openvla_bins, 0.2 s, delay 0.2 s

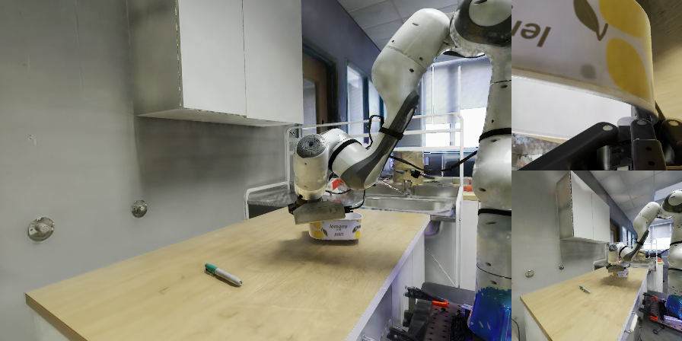R 172 157 967, 12 63 77, -99 14 4, 4. Camera 295, -4 -100 -6

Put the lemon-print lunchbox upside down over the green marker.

106 112 111 85 131 137 0
